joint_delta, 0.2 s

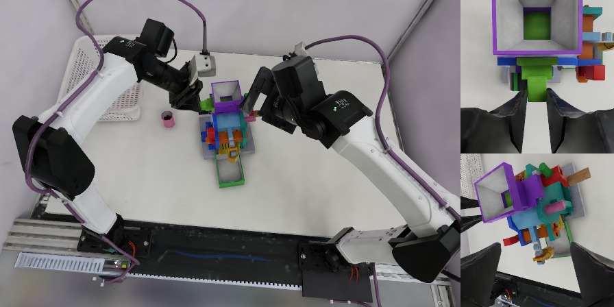R joints 41 79 83 -46 11 51, 289 -61 272, 68 33 -66, -6 -87 -49, 85. L joints -19 99 94 -59 39 49, 344 99 213, 15 -71 -68, -98 -22 2, 22. Camera -122 -14 829, 46 2 -89, 7 -100 1

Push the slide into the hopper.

R500500500500500500501 L496500499506491494478
